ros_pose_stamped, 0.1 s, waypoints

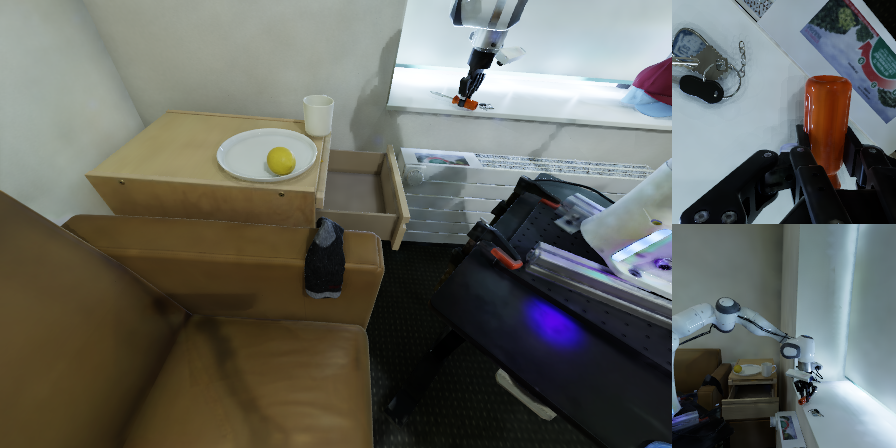R 524 -433 94, -1 -1 -100, 3 100 -1, 29. Camera 155 574 423, 48 -50 -72, -68 -73 6
pose: {position: {x: 0.5238, y: -0.4332, z: 0.0944}, orientation: {x: -0.015, y: -1.000, z: 0.005, w: 0.004}}
gripper: {position: 0.0293}

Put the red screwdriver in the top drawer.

pose: {position: {x: 0.5114, y: -0.3811, z: 0.1415}, orientation: {x: -0.014, y: -1.000, z: -0.003, w: 0.002}}
gripper: {position: 0.0000}
